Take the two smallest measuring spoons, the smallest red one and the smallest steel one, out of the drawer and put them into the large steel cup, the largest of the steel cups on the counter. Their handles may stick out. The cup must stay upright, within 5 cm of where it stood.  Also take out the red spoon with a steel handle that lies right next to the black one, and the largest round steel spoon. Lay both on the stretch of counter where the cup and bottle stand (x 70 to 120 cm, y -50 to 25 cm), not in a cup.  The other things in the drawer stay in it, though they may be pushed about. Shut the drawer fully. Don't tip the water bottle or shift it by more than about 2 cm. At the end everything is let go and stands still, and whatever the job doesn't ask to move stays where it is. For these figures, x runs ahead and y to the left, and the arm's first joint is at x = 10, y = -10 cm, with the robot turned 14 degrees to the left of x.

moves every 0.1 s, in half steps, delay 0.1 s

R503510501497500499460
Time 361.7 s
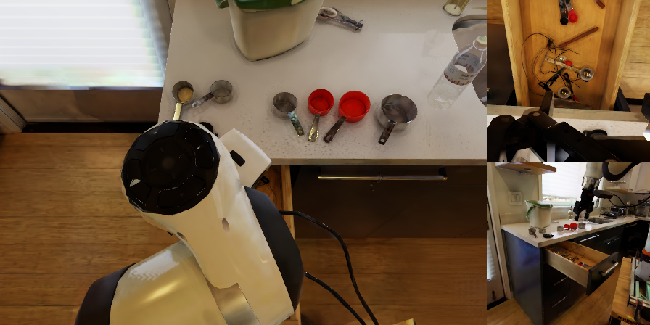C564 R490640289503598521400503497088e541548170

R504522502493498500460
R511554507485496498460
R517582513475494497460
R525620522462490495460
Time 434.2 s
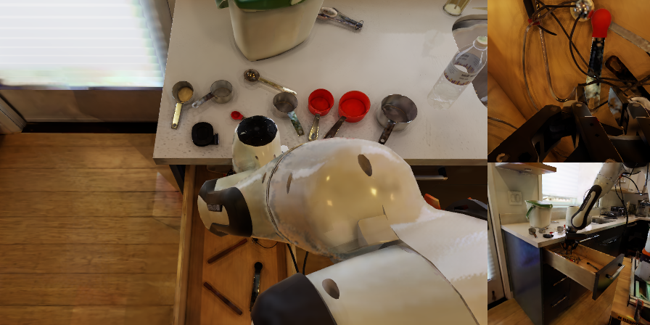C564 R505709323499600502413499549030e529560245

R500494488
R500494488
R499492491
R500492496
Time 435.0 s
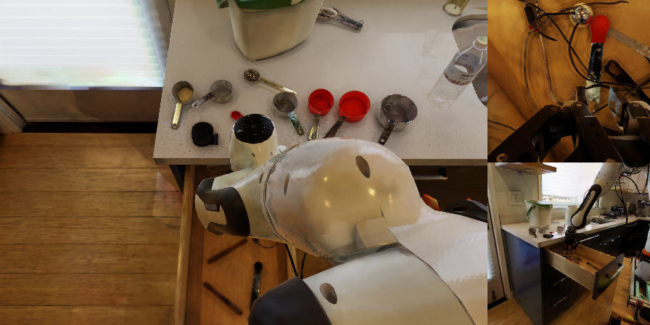C564 R505709322500600500414500550030e528560244

R503500498
hold
R500502496
R500502496
R501502497
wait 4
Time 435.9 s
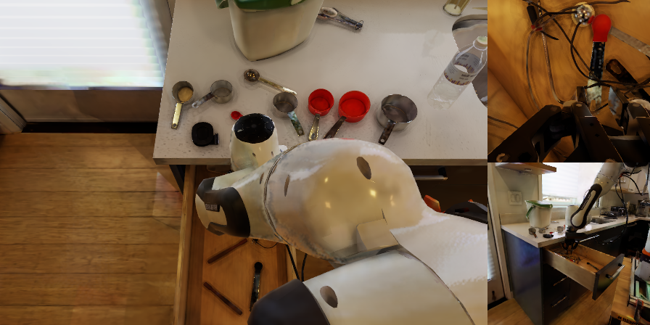C564 R505709321501600500414501550030e528560244

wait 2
R500500500502504503500
R499500498505508504500
R499500498509520511500
R496500498515530517500
R496500493518540522500
R494500490519546526500
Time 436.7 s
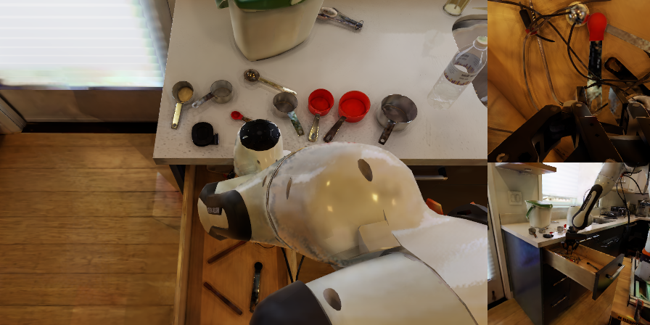C564 R505709322496600506420493560030e529559244

R493500488518542524500
R494500490515538521500
R496506493511526514500
R496510498506518510500
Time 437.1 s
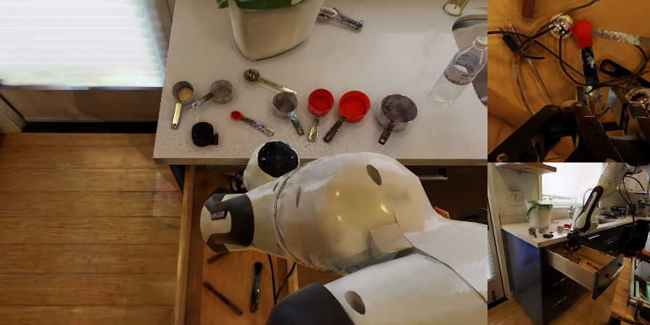C564 R505710320488598515434481573030e531559243

R496512500504510507500
R496516505503506505500
R494518506502506503500
R494522506502504503500
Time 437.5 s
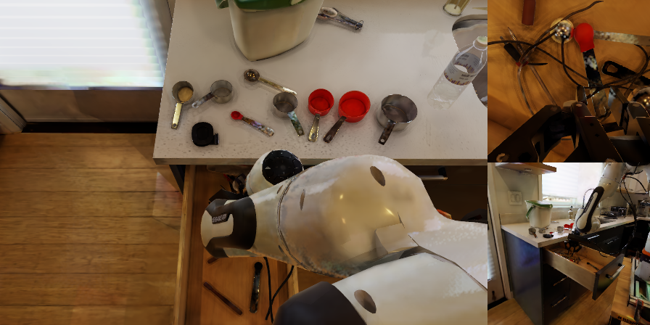C564 R505711319487598517436479574030e532559244

R493522507
R493524507
R493520507
R493516507
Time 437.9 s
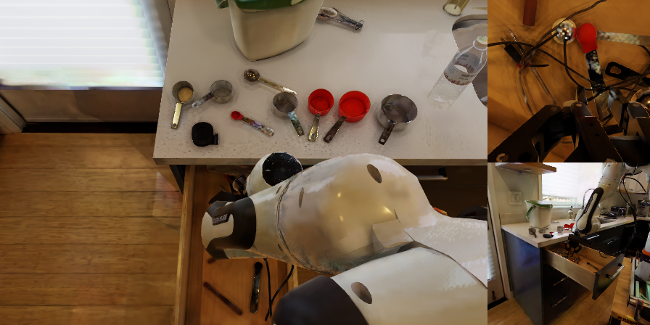C564 R505712319487598517436479574030e532559245

R491514508
R492512510
R492512510499500503500
R494512509498498501500
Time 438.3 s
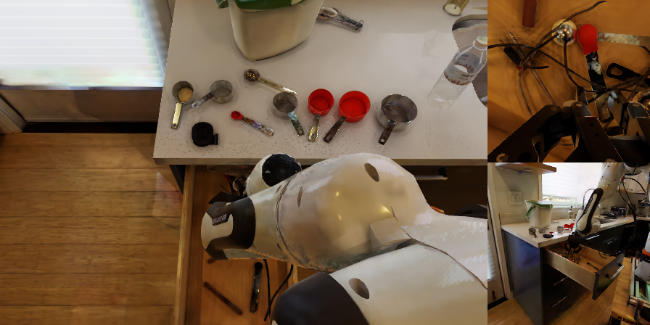C564 R505713319487598517437479575030e531560245

R497510514495488496500
R501508516492480491500
R502506515487470487500
R506506513484464482500
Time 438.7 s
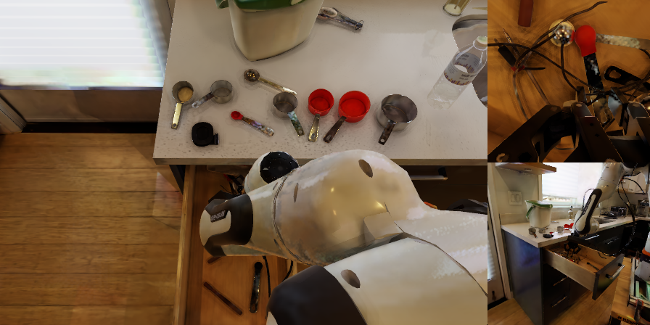C564 R504714320488598514432481571030e530561246

R510506513483462480500
R513506513482462478500
R515506512485466479500
R515504512487470482500
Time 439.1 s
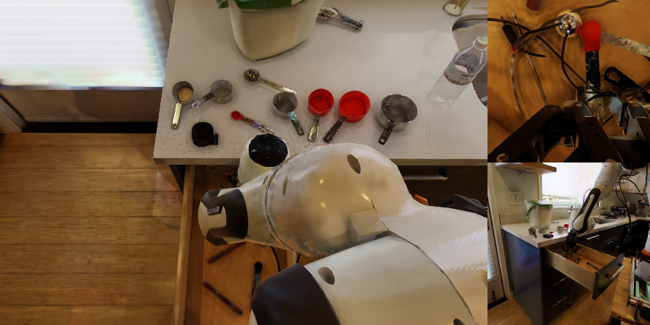C564 R503714321494600505420492559030e528562247

R515504509489478486500
R516504507492482486500
R517502504494488490500
R517502501495492492500
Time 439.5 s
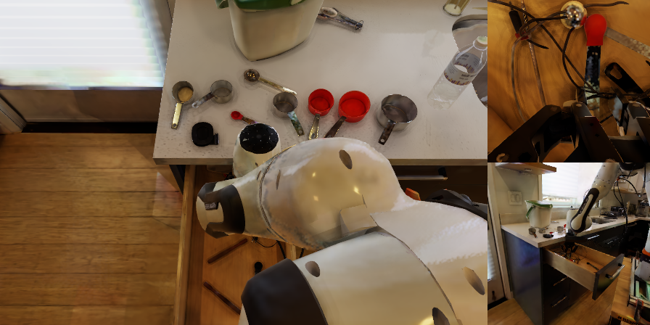C564 R503714322497600502415496553030e527563248

R515504498495494492500
R513506494495494492500
R508508495496496493500
R508510495497498495500
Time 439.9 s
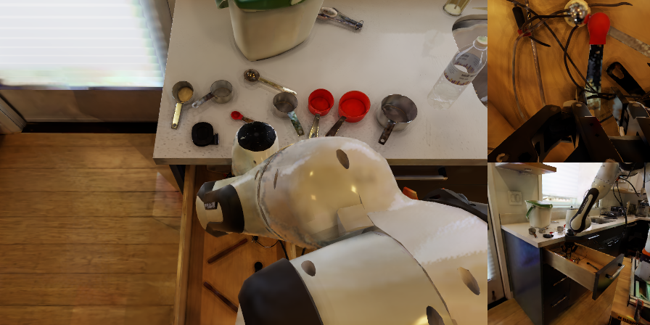C564 R504714322498600501414498551030e526563248

R508510495497498495500
R508510495
R508510495
R508510495
R508510495
R508510495
R508510495
R508510495
R510510496
R508510495
R508510495
R510510496
R508510495
R508510495
R507510496496498493500
R505510497495498492500
R505510497495498492500
R505510497496500493500
